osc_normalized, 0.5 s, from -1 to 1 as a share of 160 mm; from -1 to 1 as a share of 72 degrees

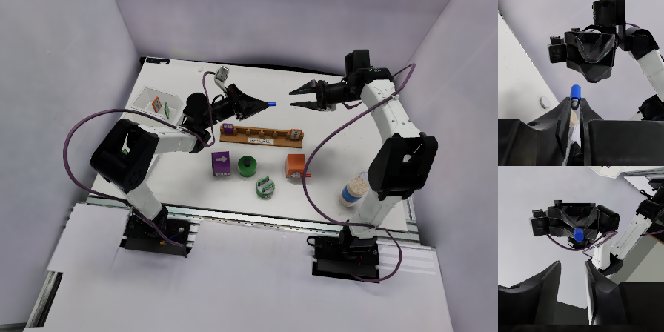R 352 -81 296, 5 90 -44, -83 -21 -51, 25. L 339 6 278, 49 -85 20, -52 -10 85, 11. Camera -198 5 891, 47 3 -88, 11 -99 2

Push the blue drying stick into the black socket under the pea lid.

[0.000, 0.016, -0.007, -0.003, -0.005, -0.002, 0.42, 0.002, -0.002, 0.002, -0.001, -0.003, 0.001, 1.00]
